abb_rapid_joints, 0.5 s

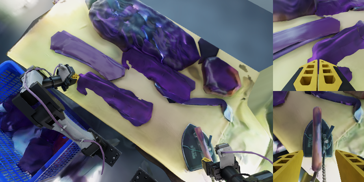R joints -37 91 73 -70 -28 -87, 272 -267 151, 30 37 -88, 77 -64 0, 65. L joints 77 126 85 -63 54 106, 208 482 58, 76 -31 -57, -37 -93 1, 0. Camera 150 46 888, 21 15 -96, 59 -81 0
T_ROB_R: MoveAbsJ [-37.0,91.0,72.7,-70.3,-28.5,-86.9], vmax, fine, tool0;
T_ROB_R: g_MoveTo 65.1;
T_ROB_L: MoveAbsJ [77.2,126.1,85.4,-62.7,53.7,105.8], vmax, fine, tool0;
T_ROB_L: g_MoveTo 0.0;

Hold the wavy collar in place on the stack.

T_ROB_R: MoveAbsJ [-37.0,91.0,72.2,-70.2,-29.7,-87.3], vmax, fine, tool0;
T_ROB_R: g_MoveTo 65.4;
T_ROB_L: g_MoveTo 0.4;
